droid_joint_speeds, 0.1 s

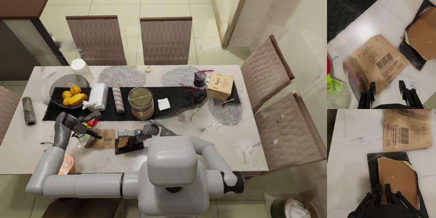R joints 42 -2 -70 -84 7 54 41, 285 258 77, -5 64 -77, 100 8 0, 8. L joints -31 90 44 -91 -38 46 -64, 338 448 110, 9 -30 -95, -62 -76 19, 47. Camera -87 35 1220, 48 -1 -88, -2 -100 0

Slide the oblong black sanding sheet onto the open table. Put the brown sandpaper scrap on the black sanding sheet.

[-0.18, 0.00, -0.18, 0.13, -0.09, -0.09, -0.12, 1.00, -0.28, -0.42, -0.06, 0.63, 0.82, 0.66, -0.63, 0.34]
